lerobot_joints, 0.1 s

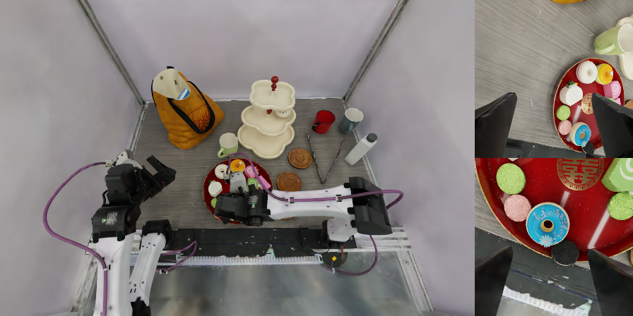R joints 82 94 67 -44 28 58, 95 31 106, 50 24 -84, 35 -94 -6, 85. L joints 3 26 46 -56 2 -34, 175 289 217, 80 1 -60, 36 -81 47, 86. Camera -116 16 854, 50 2 -87, -1 -100 -2
{"right_j1.pos": 81.8, "right_j2.pos": 93.7, "right_j3.pos": 67.1, "right_j4.pos": -43.8, "right_j5.pos": 27.7, "right_j6.pos": 58.4, "right_grip.pos": 99, "left_j1.pos": 3.4, "left_j2.pos": 26.5, "left_j3.pos": 46.0, "left_j4.pos": -55.7, "left_j5.pos": 2.3, "left_j6.pos": -34.4, "left_grip.pos": 100}

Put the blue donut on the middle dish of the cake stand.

{"right_j1.pos": 83.1, "right_j2.pos": 98.0, "right_j3.pos": 71.2, "right_j4.pos": -47.5, "right_j5.pos": 32.1, "right_j6.pos": 62.0, "right_grip.pos": 100, "left_j1.pos": 3.4, "left_j2.pos": 26.5, "left_j3.pos": 46.0, "left_j4.pos": -55.7, "left_j5.pos": 2.3, "left_j6.pos": -34.4, "left_grip.pos": 100}
